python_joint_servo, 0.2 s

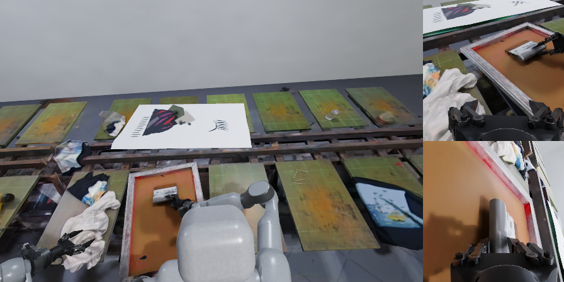R joints 21 75 -88 92 33 -23 16, 542 235 30, 55 69 -46, 58 9 81, 32. L joints 127 -36 -111 -95 -38 22 74, 293 565 183, 68 -41 -60, -52 -86 0, 89. Camera -114 -34 1176, 70 -3 -71, -7 -100 -3
right.servo_j([0.364, 1.307, -1.542, 1.605, 0.573, -0.395, 0.276])
right.gripper.move(0.032)
left.servo_j([2.222, -0.634, -1.939, -1.651, -0.668, 0.392, 1.294])
left.gripper.move(0.089)

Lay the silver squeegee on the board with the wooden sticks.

right.servo_j([0.421, 1.288, -1.511, 1.653, 0.584, -0.413, 0.262])
right.gripper.move(0.000)
